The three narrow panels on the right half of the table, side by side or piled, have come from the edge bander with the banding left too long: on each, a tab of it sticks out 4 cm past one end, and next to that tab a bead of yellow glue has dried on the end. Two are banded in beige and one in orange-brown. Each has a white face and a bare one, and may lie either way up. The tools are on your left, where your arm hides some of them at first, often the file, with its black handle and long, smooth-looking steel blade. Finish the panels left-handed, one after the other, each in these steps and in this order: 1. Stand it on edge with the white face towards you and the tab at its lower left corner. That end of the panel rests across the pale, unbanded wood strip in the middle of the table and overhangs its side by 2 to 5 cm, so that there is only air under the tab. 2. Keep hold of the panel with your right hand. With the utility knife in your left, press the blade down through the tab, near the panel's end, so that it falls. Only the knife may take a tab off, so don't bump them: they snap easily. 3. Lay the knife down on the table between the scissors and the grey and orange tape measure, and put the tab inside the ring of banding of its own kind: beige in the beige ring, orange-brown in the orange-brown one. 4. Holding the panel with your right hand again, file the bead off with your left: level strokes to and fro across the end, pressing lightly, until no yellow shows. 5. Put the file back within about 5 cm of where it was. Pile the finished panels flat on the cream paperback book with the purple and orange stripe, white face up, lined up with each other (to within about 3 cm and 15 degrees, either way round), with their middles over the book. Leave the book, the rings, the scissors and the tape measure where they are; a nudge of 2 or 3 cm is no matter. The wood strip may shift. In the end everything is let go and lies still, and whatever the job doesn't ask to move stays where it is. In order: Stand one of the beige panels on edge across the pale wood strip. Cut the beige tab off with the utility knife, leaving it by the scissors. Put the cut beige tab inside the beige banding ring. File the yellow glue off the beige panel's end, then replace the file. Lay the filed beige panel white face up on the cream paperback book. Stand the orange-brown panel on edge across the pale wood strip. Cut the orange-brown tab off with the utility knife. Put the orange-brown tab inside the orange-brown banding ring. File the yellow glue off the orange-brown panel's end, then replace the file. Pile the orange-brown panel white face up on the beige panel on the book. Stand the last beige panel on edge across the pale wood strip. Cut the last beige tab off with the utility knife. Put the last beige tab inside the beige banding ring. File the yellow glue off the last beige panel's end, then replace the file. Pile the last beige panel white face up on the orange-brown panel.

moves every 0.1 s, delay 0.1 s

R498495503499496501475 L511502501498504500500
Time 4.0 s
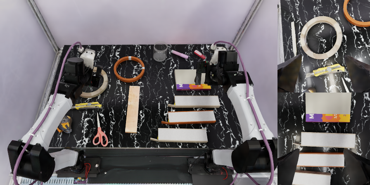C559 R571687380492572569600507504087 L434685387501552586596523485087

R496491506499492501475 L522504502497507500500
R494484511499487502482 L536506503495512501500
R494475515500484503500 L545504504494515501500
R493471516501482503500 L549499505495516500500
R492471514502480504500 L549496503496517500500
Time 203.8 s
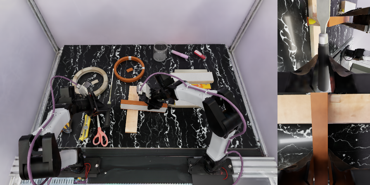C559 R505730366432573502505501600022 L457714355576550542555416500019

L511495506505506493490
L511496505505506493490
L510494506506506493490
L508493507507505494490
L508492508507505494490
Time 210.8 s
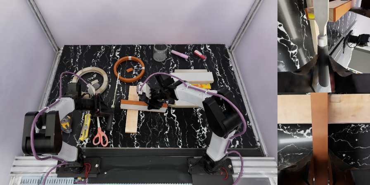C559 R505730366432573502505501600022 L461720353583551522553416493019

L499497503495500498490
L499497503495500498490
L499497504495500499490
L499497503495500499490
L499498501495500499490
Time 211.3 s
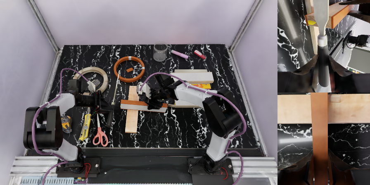C559 R505730366432573502505501600022 L461719357584551521553416492019

L499499497495500499490
L499500495495500499490
L499500495495499499490
L499500496495499499490
L499499496496499499490
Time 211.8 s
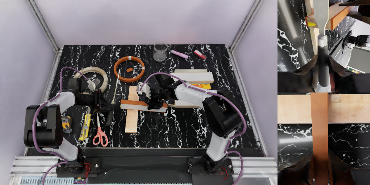C559 R505730366432573502505501600022 L461719357584551520553415493019

L499499497496499499490
hold
hold
hold
hold
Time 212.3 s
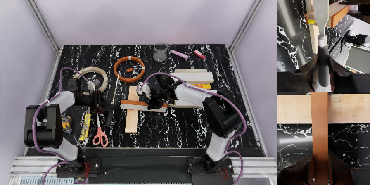C559 R505730366432573502505501600022 L460718356584551519552415496019

hold
L504509495499499499490
L507519489498499498490
L513529482497499497490
L518536475495500497490
L522528477497502498490
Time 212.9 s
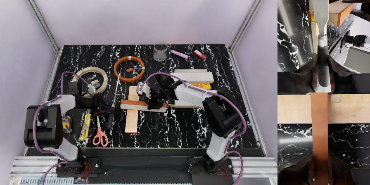C559 R505730366432573502505501600022 L461723353585550518551414500019

L525518481500504498490
L518508481502504499490
L510504477503504499490
L504502473502504500490
L502500469502505500490
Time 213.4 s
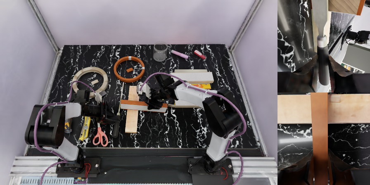C559 R505730366432573502505501600022 L467729346586549513549413501020

L500500488502503500490
L497502505
L498504517501501500490
L499503524
L502502509503502500490
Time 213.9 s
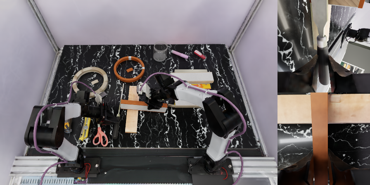C559 R505730366432573502505501600022 L467729345587549512549413502019

L505500492503504500490
L505500476502506500490
L504500467502507500490
L502500473502506500490
L499501481501505500490
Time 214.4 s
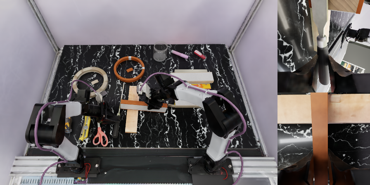C559 R505730366432573502505501600022 L468728345587549511549413500019

L497502502501503500490
L495503518501501500490
L500503516501502500490
L506502509502503500490
L507501488502505500490
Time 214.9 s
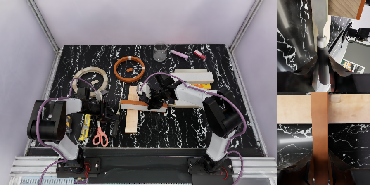C559 R505730366432573502505501600022 L467729348587549509549413500019

L506500477502506500490
L503499470502506500490
L501499463501507500490
L489492472501504500490
L478487483501501500490
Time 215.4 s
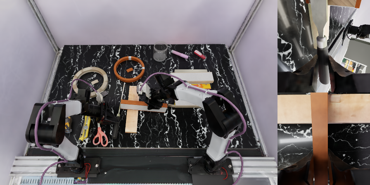C559 R505730366432573502505501600022 L467728344587549507549413497019

L479483501
L483482517
L493483523502505499490
L498490516500505499490
L499495508497504500490
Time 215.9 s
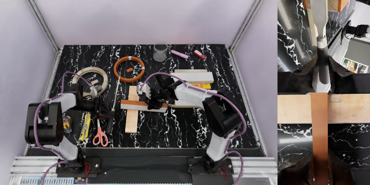C559 R505730366432573502505501600022 L461722350587548509549413495019

L499496505497503500490
L500495506498503500490
L500496506499503500490
L500497503
L500498502
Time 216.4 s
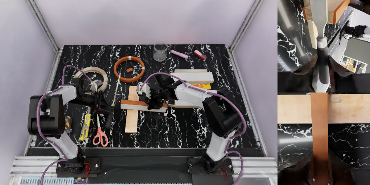C559 R505730366432573502505501600022 L461720355587549506549413496019

L501498503
L501498503
L501498502
hold
L501500497
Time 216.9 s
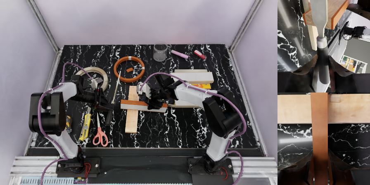C559 R505730366432573502505501600022 L461719358587549506549413495019

L501501496
L501501496
L501500496
L501500496
L501500496
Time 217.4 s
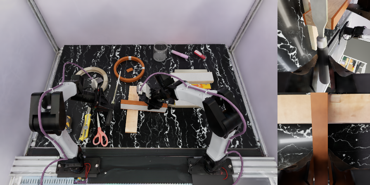C559 R505730366432573502505501600022 L461719358587549505549413496019

L501500497
L501500498
hold
hold
hold
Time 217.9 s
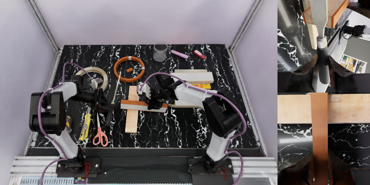C559 R505730366432573502505501600022 L460719357587549504549413495019

L491494500
L481488500
L469482502500501503490
L459480503500501507490
L467486498498502507490
L469497496497504515490
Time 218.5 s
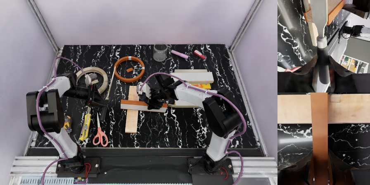C559 R505730366432573502505501600022 L452712361587549508549413492019

L469507496496505522490
L463514503496505529490
L456517508498503532490
R500500500499500500539 L451520509497502534490
R500500500500500500539 L447522509497501535490
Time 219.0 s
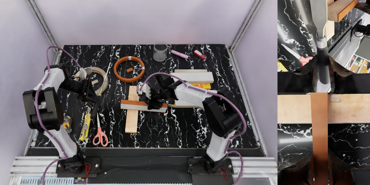C559 R505730366432573502505501600023 L443711365575565506566426488019

R502494500500500500536 L444521510496500535490
R504487499 L441520511497499536490
R510473499500500501500 L441518511497499535490
R513459499 L442516510497498533490
R514453501502499503500 L449514507497498529490
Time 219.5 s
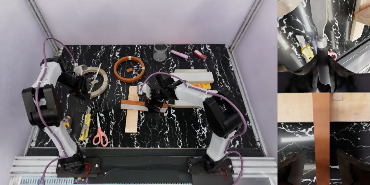C559 R506729365433574501505503600060 L428716371550586506586451487019

R516448502503499503500 L446512508497497530490
R518452497501498502500 L442510509498496532490
R516466495 L449508509499497527490
R512477494 L445507510499496529490
R509487494 L442506512500495531490
